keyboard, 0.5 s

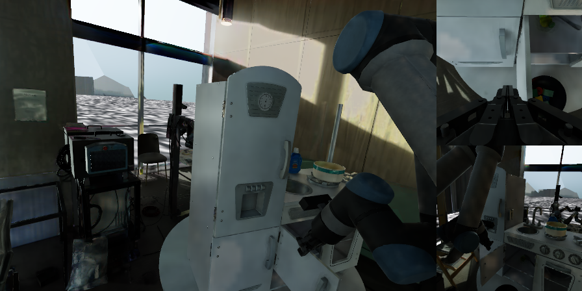R 283 408 538, -18 88 43, 93 0 38, 1. Camera 780, 2 21 98, 100 -8 0

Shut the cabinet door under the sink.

> d22 f7 w7 x1
